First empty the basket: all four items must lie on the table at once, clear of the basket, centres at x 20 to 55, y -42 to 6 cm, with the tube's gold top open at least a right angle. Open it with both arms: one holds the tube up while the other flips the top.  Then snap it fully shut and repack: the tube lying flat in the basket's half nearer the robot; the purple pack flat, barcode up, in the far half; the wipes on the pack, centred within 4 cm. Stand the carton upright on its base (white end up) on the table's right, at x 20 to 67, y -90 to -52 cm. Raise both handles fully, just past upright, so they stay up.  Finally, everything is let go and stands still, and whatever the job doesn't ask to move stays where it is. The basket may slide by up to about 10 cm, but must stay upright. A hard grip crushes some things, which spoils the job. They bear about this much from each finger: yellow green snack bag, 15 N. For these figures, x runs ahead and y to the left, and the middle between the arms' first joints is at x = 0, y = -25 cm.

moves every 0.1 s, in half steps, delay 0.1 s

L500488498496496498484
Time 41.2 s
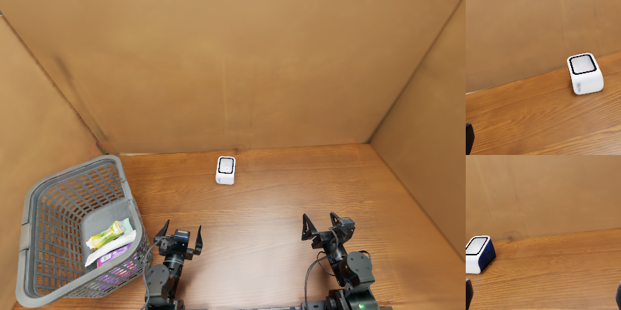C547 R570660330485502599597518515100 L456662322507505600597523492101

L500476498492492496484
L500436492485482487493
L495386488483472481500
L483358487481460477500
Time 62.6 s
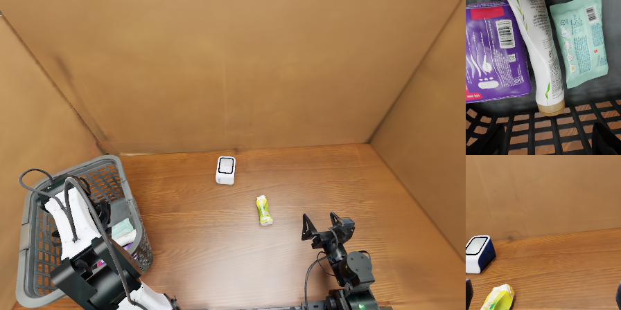C547 R570660330485502599597518515100 L391668318494600501457497590058

L498580496499470488500
L500550492502482494500
L500530492502488496500
L498512494502492498500
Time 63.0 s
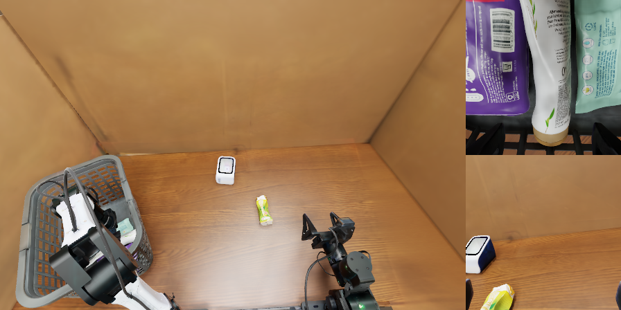C547 R570660330485502599597518515100 L391682318500600498445502584058

L496502494502494498500
L496500494502494498500
L496498496
L496498496
L496498496
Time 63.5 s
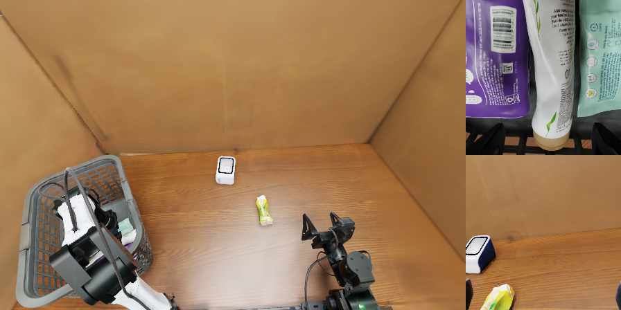C547 R570660330485502599597518515100 L391683318501600498444502583058

L496498496
hold
hold
hold
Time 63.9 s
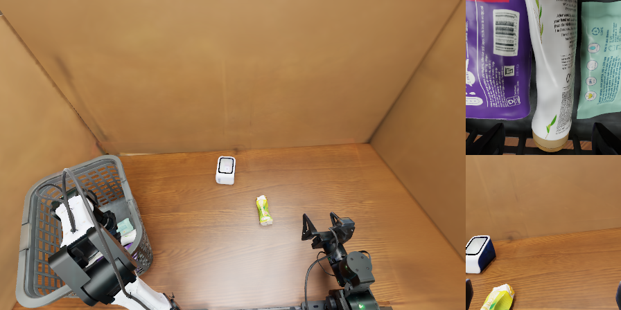C547 R570660330485502599597518515100 L391683317501600498442502582058

hold
L500508502
L500518502
L500544506500496500500
L502566510
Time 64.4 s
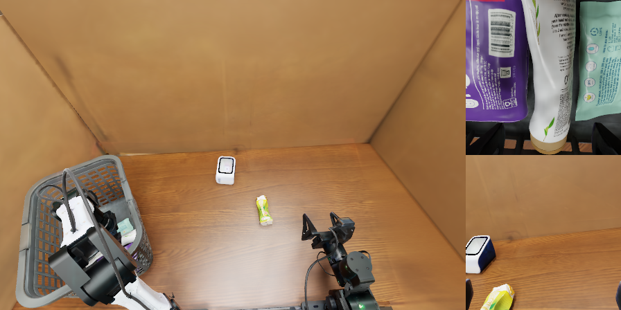C547 R570660330485502599597518515100 L390684318501600499442501581058

L506580508498496498500
L510584506496496496500
L510568502
L512560497494500496500
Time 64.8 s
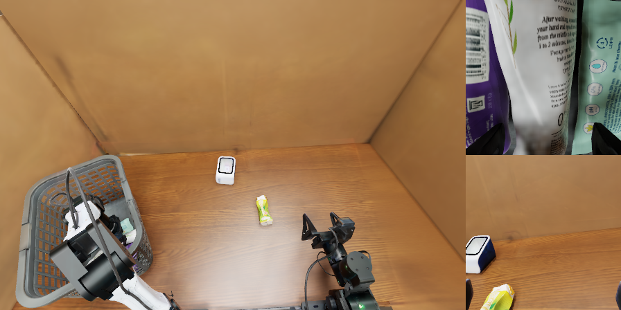C547 R570660330485502599597518515100 L389696320500600501439499579058

L514548495494500496500
L510532496
L508520498496502498495
L508514498496502498495
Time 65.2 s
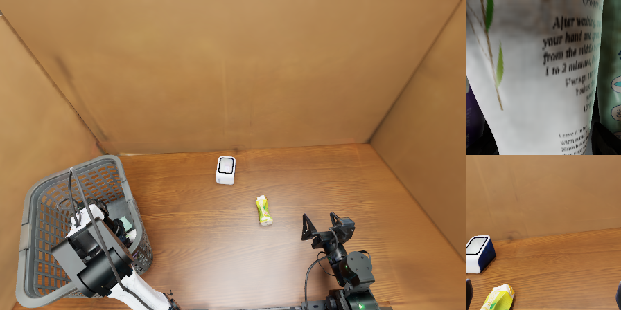C547 R570660330485502599597518515100 L389702319501600501438500579057

L508510498496502498490
L508506500496502500490
L506506500498502500490
L506506500498502500490
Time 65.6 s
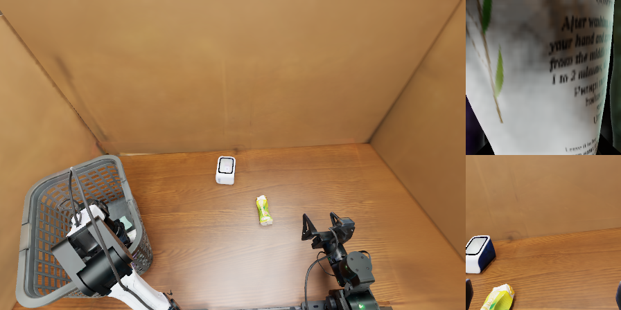C547 R570660330485502599597518515100 L390703319501600500438501579044

L506506500498504500490
L506506500498504500490
L506504498498502500495
L506504498498502500495
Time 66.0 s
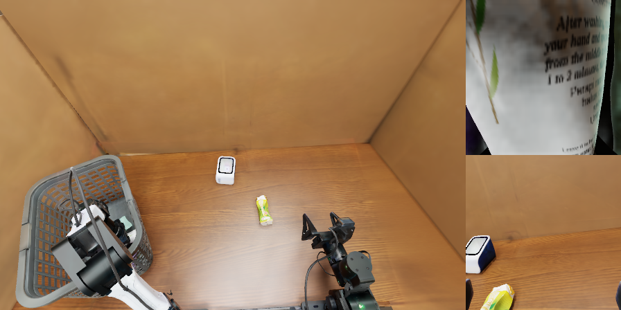C547 R570660330485502599597518515100 L390703319501600500438501579040

L506504498498502500495
L504504498498502500505
L504504498
L506504498
L506504498
L506504498
L506504498
L504504498
L502492498
L498480496
L490448496498504502500
L480414495500506502500
L468376504507514514500
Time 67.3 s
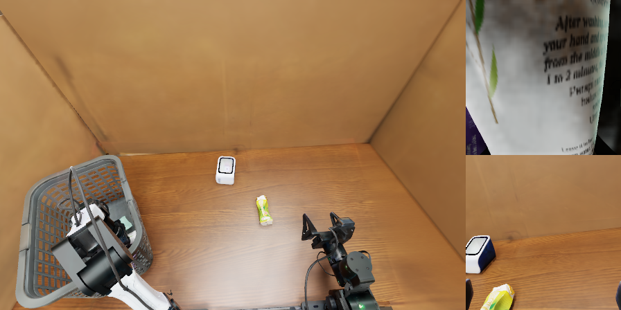C547 R570660330485502599597518515100 L391701318504600497439505579041

L459350512515524525500
L459328514520532533500
L461314512524538539500
L472316505522542541500
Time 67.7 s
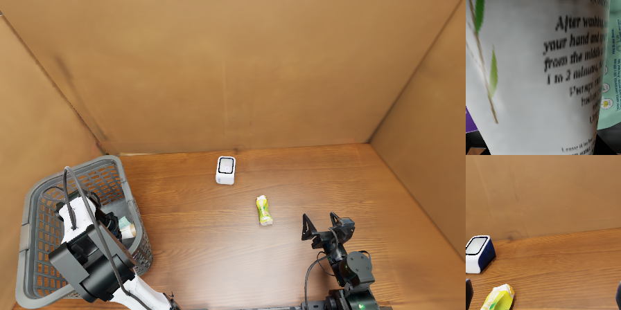C547 R570660330485502599597518515100 L390684318500600499447501585041

L480320497520544539500
L486322493518544539500
L490320492518546541500
L496320490518546541500
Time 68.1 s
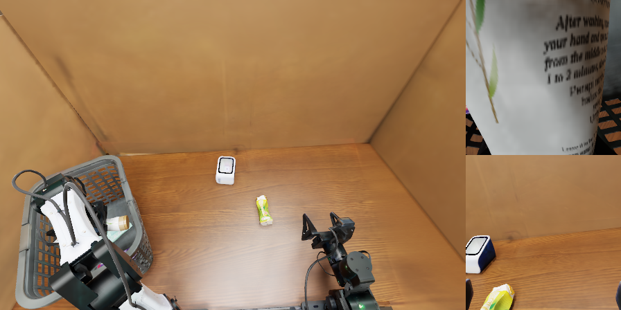C547 R570660330485502599597518515100 L389661318487599508466489593041

L501320486518548541500
L512328491522552545500
L522338493524556549500
L544360498522560549500
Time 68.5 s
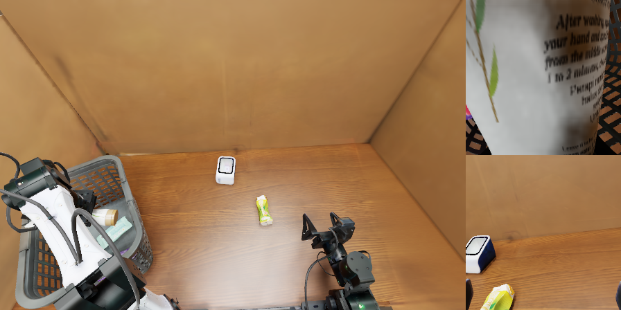C547 R570660330485502599597518515100 L389638317475595519490478597041

L562378505522564547500
L573402513514566539500
L581424516506566532500
L585450520501566526500
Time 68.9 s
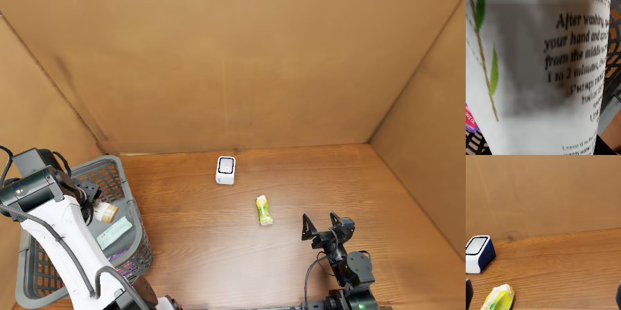C547 R570660330485502599597518515100 L398624319465587535525472593041

L589458520499564524500
L593462516499564522500
L595468515497562520500
L591474514497560520500
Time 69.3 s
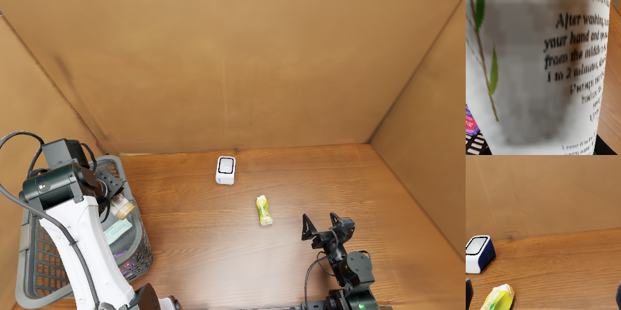C547 R570660330485502599597518515100 L412621325471585543557479579041

L589476516499560520500
L591476514505560520500
L593478514509560520500
L603484519509558512500
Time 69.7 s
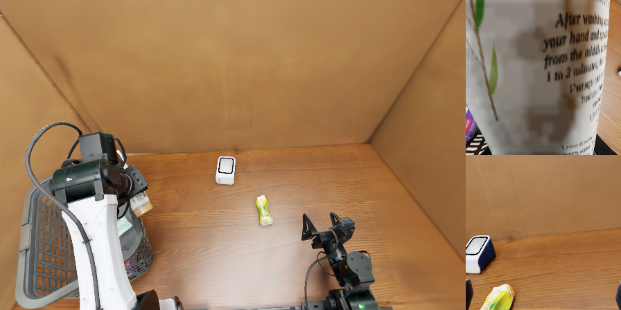C547 R570660330485502599597518515100 L428622331482586548581485557041

L611492523506558504500
L615510525496550490500
L617524532487544477500
R488498497500496498500 L614544535478530461500
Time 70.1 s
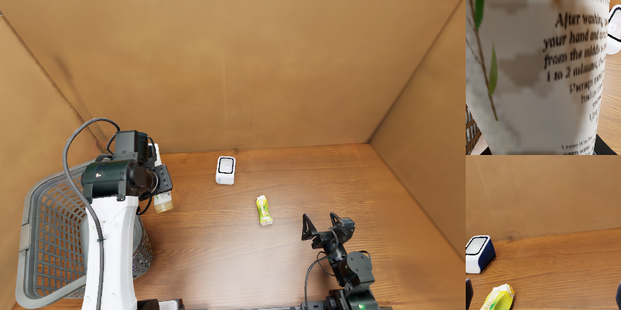C547 R570660330485502599597518515100 L447624336496587549594486531041

R474496495500494496500 L614546535476520449500
R443488487500486492491 L611538529481506441500
R421480482503482488491 L609538525479496437500
R409470480505482484487 L607546523481492435500
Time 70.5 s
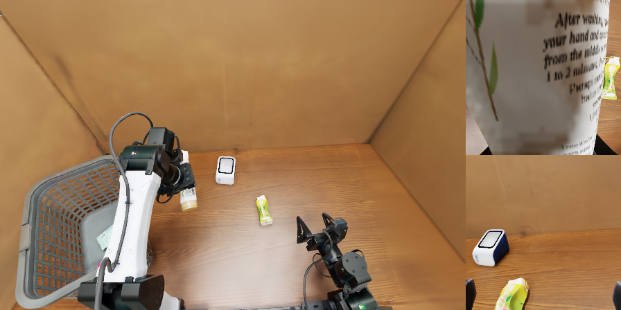C547 R561661328474504597596516525094 L463637343521592533592470525041

R411458482507486482491 L607552525481490433500
R411456486509488482488 L607550519481488431500
R410458490509490484492 L607546519481488431500
R406472500507492486491 L605546515479488431500
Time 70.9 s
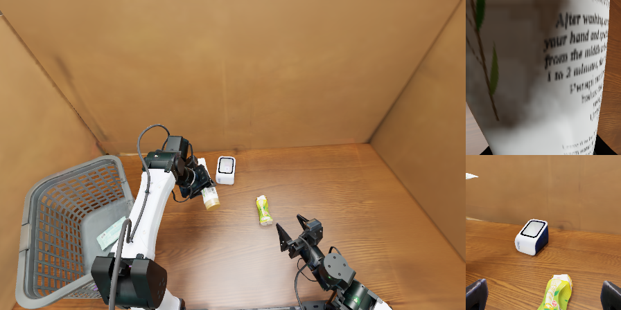C547 R541658323456505590590507543078 L478649349546584528578447533041

R399480509507494488494 L605546515477490431500
R405494522504500490500 L600548511475490433500
R411504528502504494500 L594548508475492435500
R429504529502506496500 L570544499476494449500
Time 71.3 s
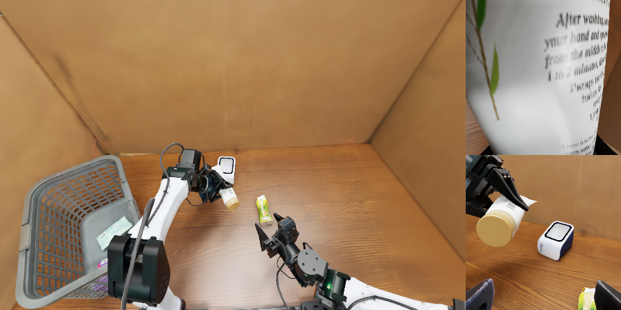C547 R523658324450507586587500550071 L494662355568568527556428540041

R441500527 L548540492478496463500
R459490520504504502500 L526522491485498475500
R469490515 L514508493493500484500
R482484507504502504500 L508492496499502488500
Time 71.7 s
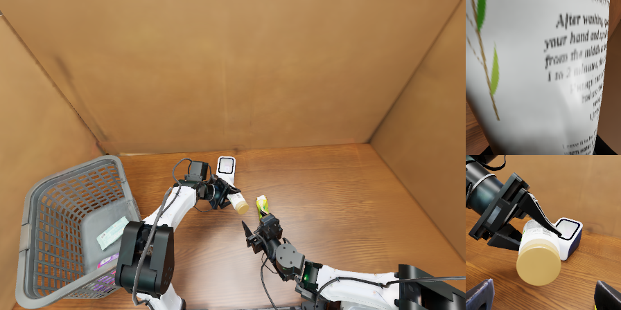C547 R514661328452509587587498549071 L500673355577559524543424549041

R486480503504502504500 L506484498502502490500
R490480502504502504500 L506480500502504492500
R492478504504502504500 L506480500502504492500
R492480504504500504500 L506478502504504492500
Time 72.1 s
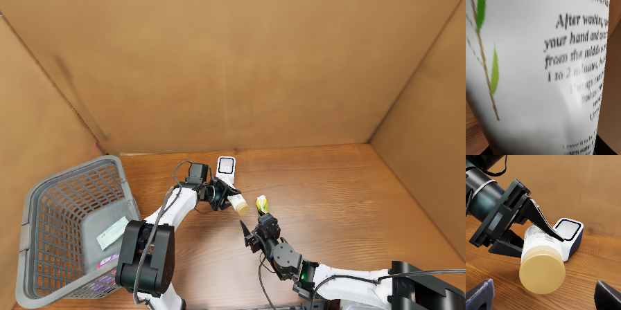C547 R513662329452509587588498548071 L501674354578558523541424551041

R492480504504500504500 L506478502504504494500
R494486502 L504480502504502494500
R496492500 L502480504
R498496500 L500484504
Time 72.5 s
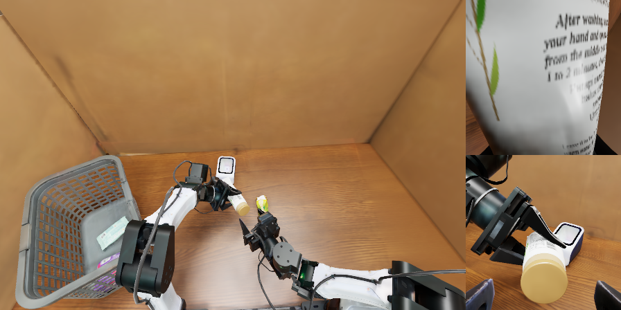C547 R512660329452508587588499548071 L501673354580557522540424550041

L500484506
L498486506
L498488508
L500488506
R498506504502500502495 L500488506
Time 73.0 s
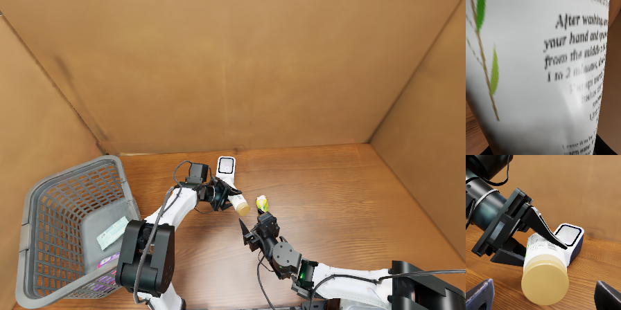C547 R512659329452507588588498548071 L502673353580556522540423550041

R496512508502500504495 L500490504
R493536520504500502495 L500492504
R491554528506498502495 L500492502
R493566530502498494495 L498494502
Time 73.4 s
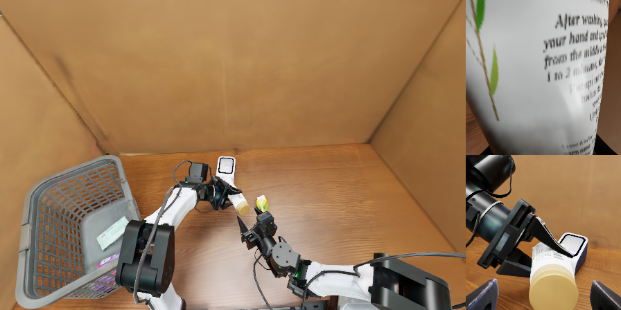C547 R509658331452499588588504548064 L502672354580555522540423550041

R495566526499496488500 L498496500
R495540520498496492500
R493524516498496494500
R493512512
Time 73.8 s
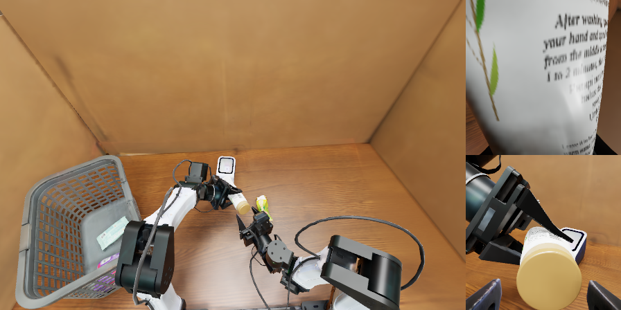C547 R508666335453499588588501547061 L502671354580555523540422549041

R496506510
R500506506500496498495
R500506504500496498495
R502506504498496498495
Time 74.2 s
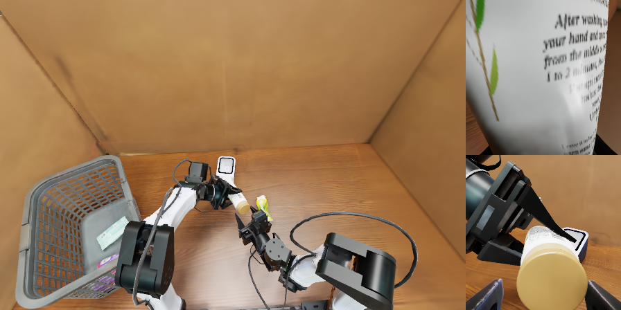C547 R507666336453499588588501547057 L502671354580555523540422549041

R502508504498496498495
R500506502498496498495
R500506500498496498495
R498506498498496498495
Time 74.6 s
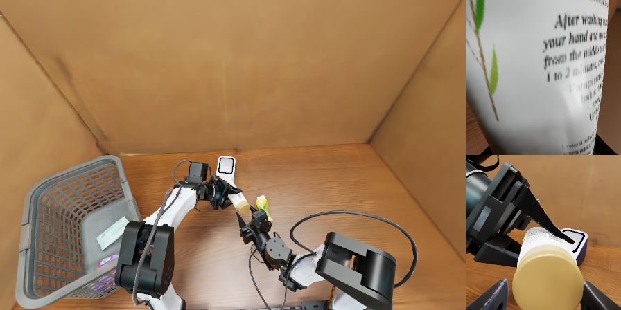C547 R508666337453499588588501547050 L502671354580555523540422549041

R498506496498496498495
R496506496498496500495
R496504496498496500495
R496504496498496500495
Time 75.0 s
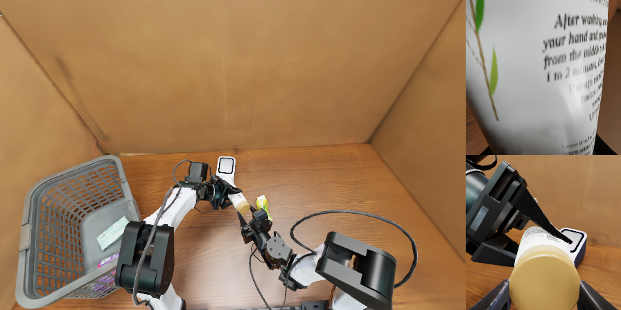C547 R508667338453499588588500547046 L502671354580555523540422549041

R496504494500498500495
R496504494500498500509
R498504498
R500504498
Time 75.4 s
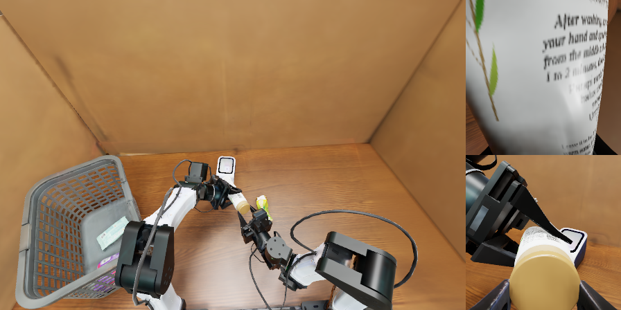C547 R508667338453499588588501547046 L502672354580556523540422549041

R500504498
R500504498
R500504498
R500504498
R500504498
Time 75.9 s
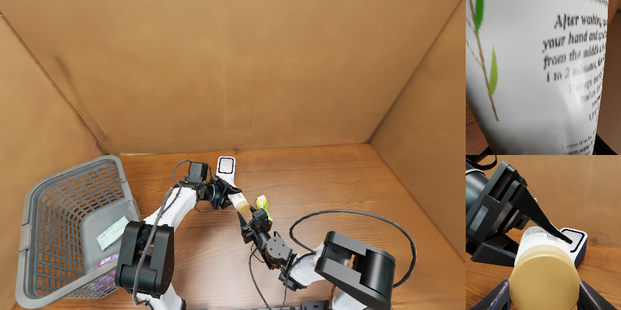C547 R508667338453499588588501547046 L502672354580556523540422549041

R500504498
hold
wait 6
R500502496492498494500
R502500494484498489500
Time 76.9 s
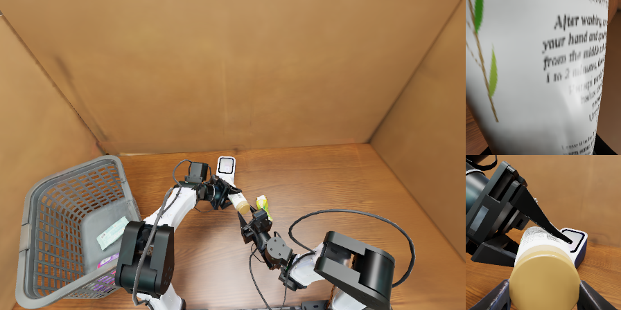C547 R508667337453499588588501547046 L502672354580556523540422549041

R504490492471498485500
R504486492461500480500
R504478492451502478500 L502496500
R504476492447502479500 L504496500
